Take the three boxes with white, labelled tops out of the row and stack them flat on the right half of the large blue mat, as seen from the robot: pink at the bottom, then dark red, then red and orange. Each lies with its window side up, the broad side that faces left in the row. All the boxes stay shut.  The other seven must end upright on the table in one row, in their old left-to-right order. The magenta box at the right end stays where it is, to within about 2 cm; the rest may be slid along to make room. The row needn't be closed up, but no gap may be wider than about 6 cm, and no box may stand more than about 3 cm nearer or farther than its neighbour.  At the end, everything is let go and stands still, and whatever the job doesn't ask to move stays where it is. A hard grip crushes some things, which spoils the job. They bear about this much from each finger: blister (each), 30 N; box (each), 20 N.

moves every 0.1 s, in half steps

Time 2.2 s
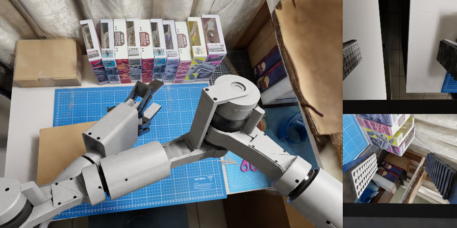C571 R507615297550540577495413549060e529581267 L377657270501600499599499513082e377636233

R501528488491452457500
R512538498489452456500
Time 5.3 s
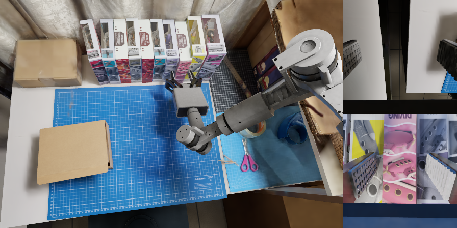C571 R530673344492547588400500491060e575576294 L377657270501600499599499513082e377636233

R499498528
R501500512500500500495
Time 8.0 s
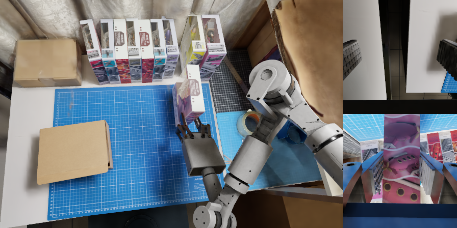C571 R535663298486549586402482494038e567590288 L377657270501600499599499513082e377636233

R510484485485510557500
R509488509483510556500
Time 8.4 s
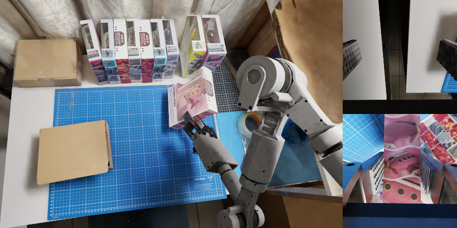C571 R536661299470550581420440508038e556575288 L377657270501600499599499513082e377636233

R488488517487508559500
R485494510485508557500
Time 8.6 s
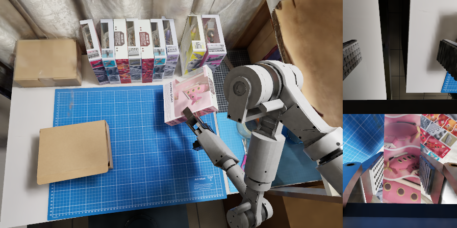C571 R534659301461546580436424513038e553573287 L377657270501600499599499513082e377636233

R485500506485510557500
R485506504485510557500
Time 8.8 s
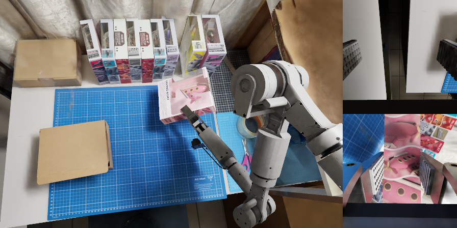C571 R532659301456542579451415518038e557575288 L377657270501600499599499513082e377636233

R480510500485510557500e567556514
R480508502485510559500e564558508
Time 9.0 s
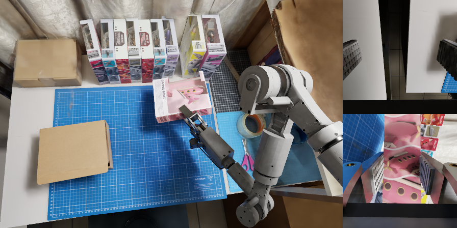C571 R529660301448535578478406527038e565583290 L377657270501600499599499513082e377636233

R477546507486510545500
R466582512492506529500
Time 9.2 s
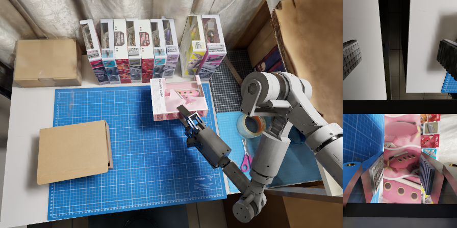C571 R526666303446530579493405531038e569590289 L377657270501600499599499513082e377636233

R472580511496502516500
R485566510e520548486
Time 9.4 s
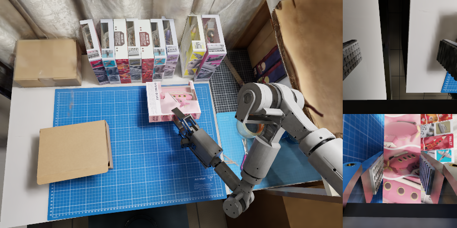C571 R523675303445529578497406533038e570596287 L377657270501600499599499513082e377636233

R491544505e519532490
R500522502
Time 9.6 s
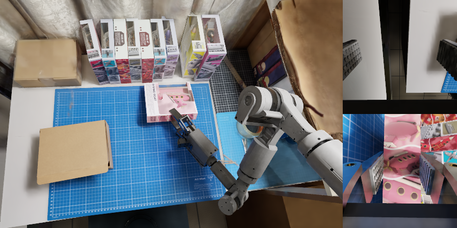C571 R522678304445529578497405532038e572599286 L377657270501600499599499513082e377636233

R502510500
hold
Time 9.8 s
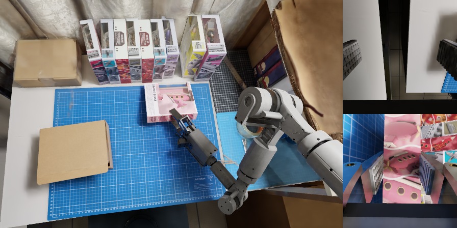C571 R522679304445529578497405532038e572600286 L377657270501600499599499513082e377636233

hold
hold
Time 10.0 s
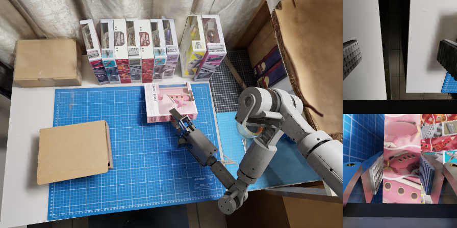C571 R522679304445528578497405532038e572600286 L377657270501600499599499513082e377636233

R498502500498500498514
R496504500499500496500
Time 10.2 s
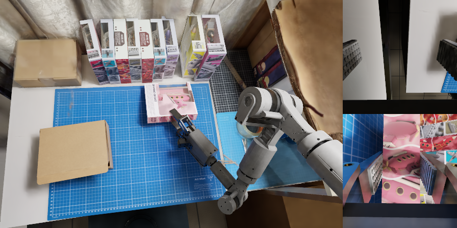C571 R523679304445530578496406533044e572599286 L377657270501600499599499513082e377636233

R494508499499498490508
R492510499496496485500
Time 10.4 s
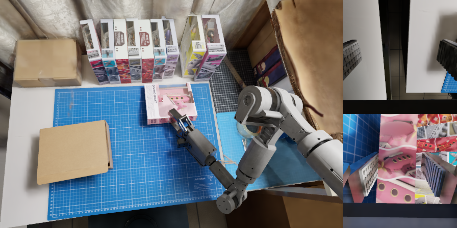C571 R522681304446533578491406534049e571598287 L377657270501600499599499513082e377636233

R492510501496496485511
R490510501498496486511e499480508
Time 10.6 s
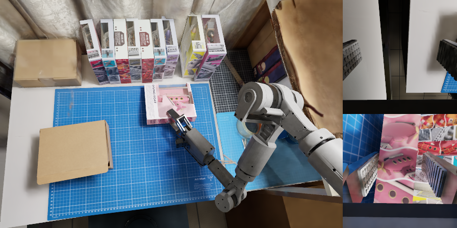C571 R521681304446536576487407535051e570596287 L377657270501600499599499513082e377636233

R490510501496496485521e501478508
R492512501496496485515
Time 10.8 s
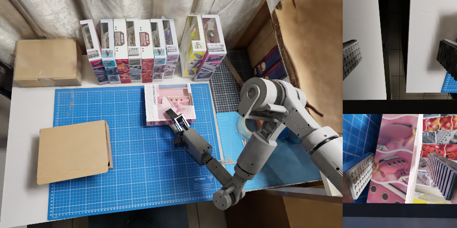C571 R520683304448541575480409536066e570594288 L377657270501600499599499513082e377636233

R499506490498496488518
R509502479497498490511
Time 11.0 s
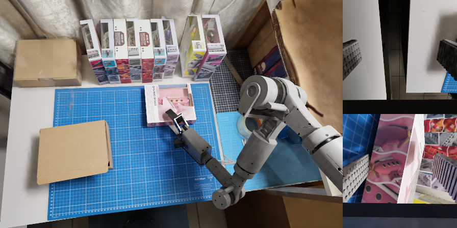C571 R521684303449544574476410537075e569592288 L377657270501600499599499513082e377636233

R513500473497498494507
R518498472
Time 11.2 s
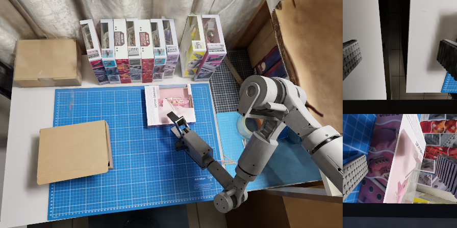C571 R522683300449545574475410537079e569592288 L377657270501600499599499513082e377636233

R510500483
R503502494
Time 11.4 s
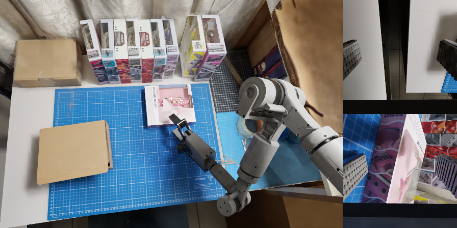C571 R523683299449545573474411537079e569593288 L377657270501600499599499513082e377636233

Re508504501
hold
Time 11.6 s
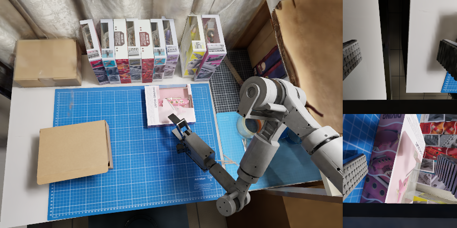C571 R522683299449545573475411537079e569593288 L377657270501600499599499513082e377636233

hold
hold
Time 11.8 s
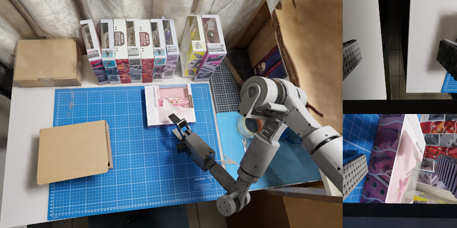C571 R523683299449545573474411537079e569593288 L377657270501600499599499513082e377636233

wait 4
R494490487503498492500
R489482472506496483500
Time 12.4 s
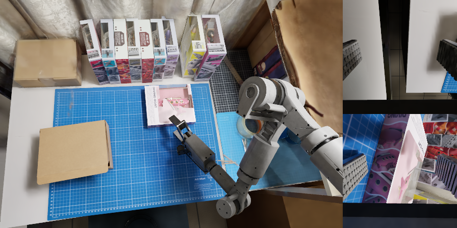C571 R523682297451547574469412535079e567593288 L377657270501600499599499513082e377636233

R474464448512492465495
R466450433518488452495
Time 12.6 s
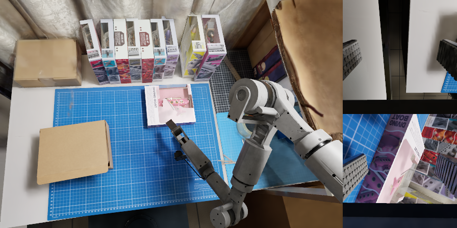C571 R521678291457550575454416529076e560591286 L377657270501600499599499513082e377636233

R457454471519484446495e433460484
R462466517519484442495e460440497
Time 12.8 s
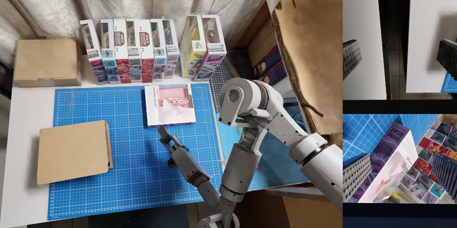C571 R517675288461553575439424522072e553588284 L377657270501600499599499513082e377636233

R471468557521488442495
R469472571521488444495
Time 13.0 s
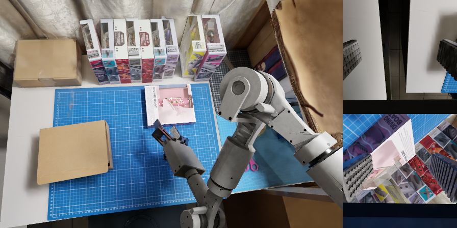C571 R515672296472555579418443511067e548578283 L377657270501600499599499513082e377636233

R470472581523486442495e478444497
R468472581523486440495e486462496
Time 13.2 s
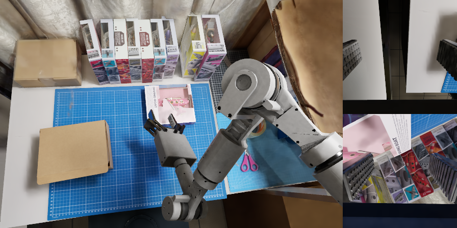C571 R511669302478554581409458503066e546573283 L377657270501600499599499513082e377636233

R463482588521488446495
R452490597521488448500
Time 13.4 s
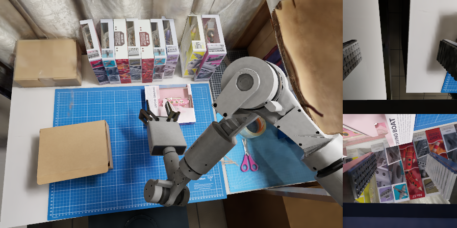C571 R507668314487551585401485494061e543569282 L377657270501600499599499513082e377636233

R461492574515492464500e493510493
R472496545509496479500e511526505
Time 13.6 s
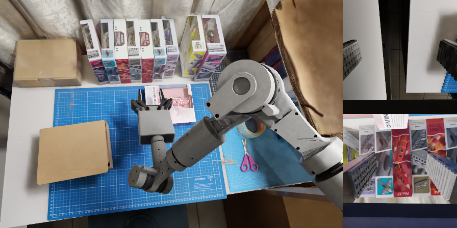C571 R502666320489547588401495490061e542569281 L377657270501600499599499513082e377636233

R491502521503500490500
R501502504
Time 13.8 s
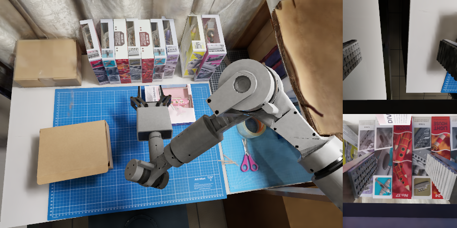C571 R502666323492546588400500491061e543571281 L377657270501600499599499513082e377636233

hold
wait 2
R497506512
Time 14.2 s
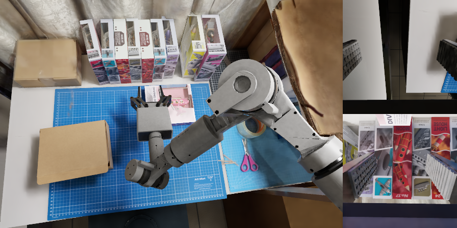C571 R502667323492547588400500490061e543571281 L377657270501600499599499513082e377636233

R495512524
R492524549e531532514
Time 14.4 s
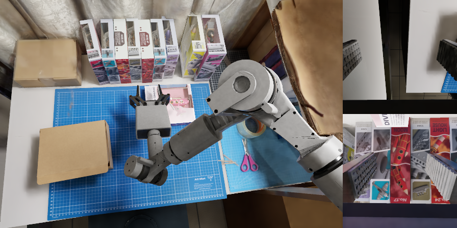C571 R501668325491547588400500490061e543572281 L377657270501600499599499513082e377636233

R489534569e540544517
R495524574
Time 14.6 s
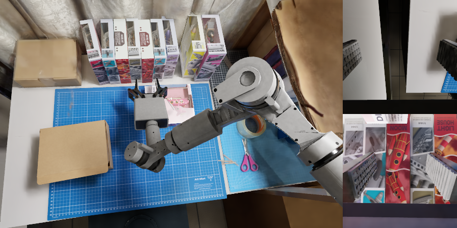C571 R500672334491547588401500490061e548577283 L377657270501600499599499513082e377636233

R497510570
R498502552
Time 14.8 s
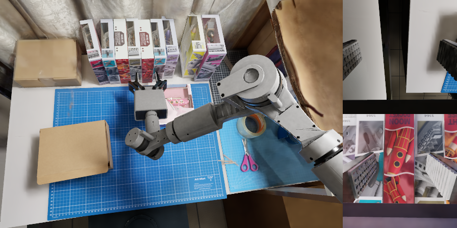C571 R499673341492547588400500490061e550577284 L377657270501600499599499513082e377636233

R500498536e525516509
R499498528e525518509
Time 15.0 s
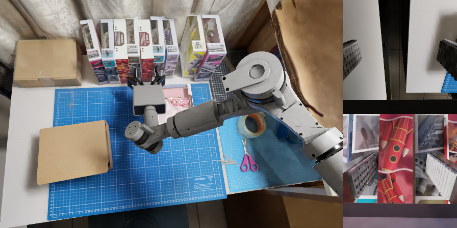C571 R498672343491547588401500490061e551578285 L377657270501600499599499513082e377636233

R503502525
R503500508500502500495
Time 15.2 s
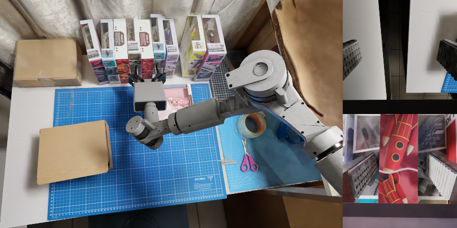C571 R498672346492547588400500490060e553579285 L377657270501600499599499513082e377636233

R502500496500500500495
R500500496500500500495
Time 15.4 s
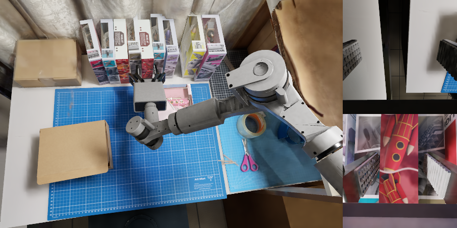C571 R499672346492547588400500490055e553579286 L377657270501600499599499513082e377636233

R500500498500500500495e512512503
R500500498500500500495e514514504
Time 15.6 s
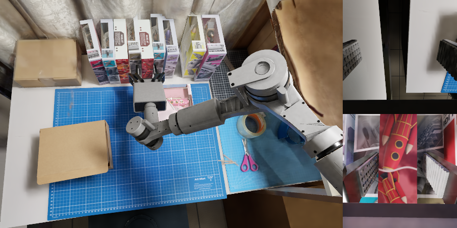C571 R499672346492546588400500490051e554580286 L377657270501600499599499513082e377636233

R502502500500500502495
R500500500500500500495
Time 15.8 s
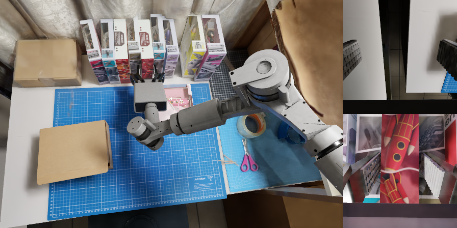C571 R499673346492547588400500491048e555581286 L377657270501600499599499513082e377636233

R500500500500500500495
R498500500500500500495
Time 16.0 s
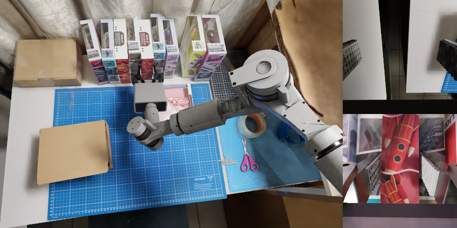C571 R499673346492547588400500491043e555581286 L377657270501600499599499513082e377636233

R502500500500500500495
R500500500500500500495
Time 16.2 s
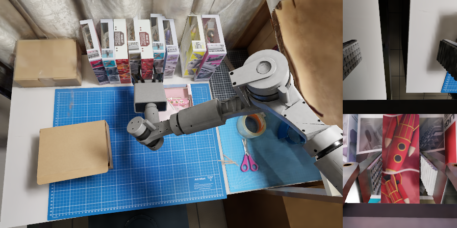C571 R499673346492547588400500490039e555581286 L377657270501600499599499513082e377636233

R500500500500500500495
hold
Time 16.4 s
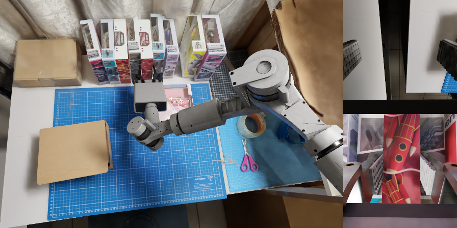C571 R499673346492547588400500491038e555581286 L377657270501600499599499513082e377636233

hold
R500484498500500500495
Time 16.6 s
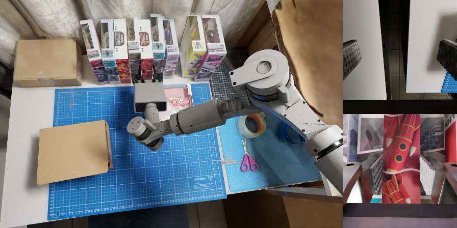C571 R499673345492547588400500491038e555580286 L377657270501600499599499513082e377636233

R499468492500500500507
R501440476
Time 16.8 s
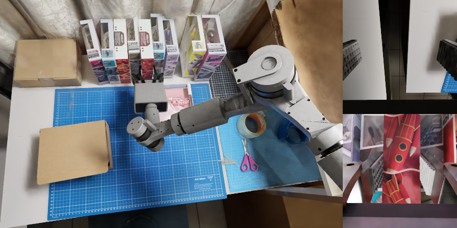C571 R500669343492547588400500491038e555577287 L377657270501600499599499513082e377636233

R501418460
R500430437e507470507
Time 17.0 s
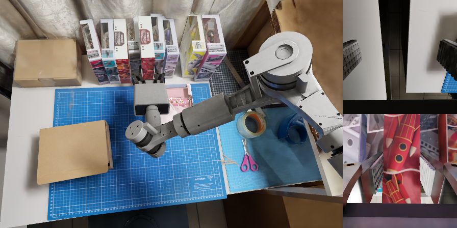C571 R500660338492547588400501491038e555572288 L377657270501600499599499513082e377636233

R504450422e502494502
R505464414
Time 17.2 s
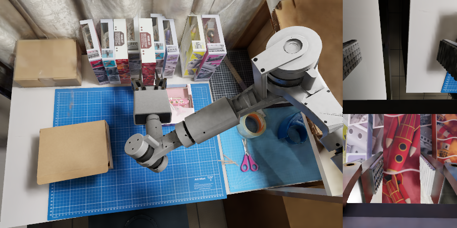C571 R501655330493547588400501491038e555571288 L377657270501600499599499513082e377636233

R503466412
R501464411
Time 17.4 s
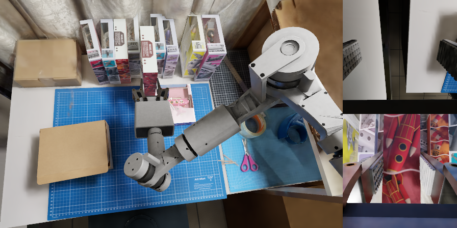C571 R502651320493547588400501491038e553570287 L377657270501600499599499513082e377636233

R503466410500498504500e479514487
R509468412496500518500e497526496
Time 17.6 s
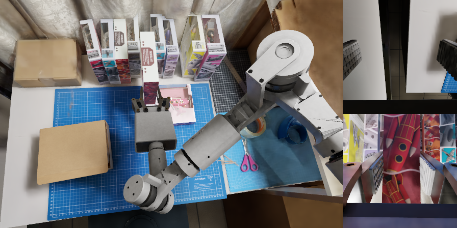C571 R502646311491546588400497491038e551571286 L377657270501600499599499513082e377636233

R517474413493504527500
R523490444489504541500
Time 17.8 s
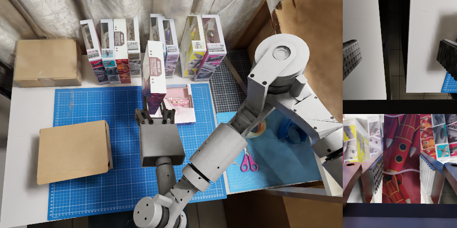C571 R504644303486548587402483493038e552574286 L377657270501600499599499513082e377636233

R525504477487506553500
R536512498485508555500
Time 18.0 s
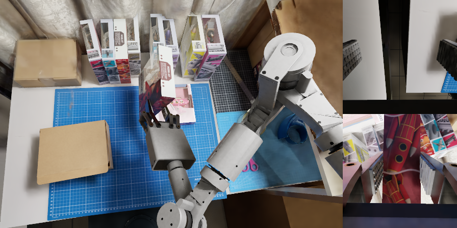C571 R507645301478548585407462497038e559577289 L377657270501600499599499513082e377636233

R535518506485508557500
R535514510485510557500
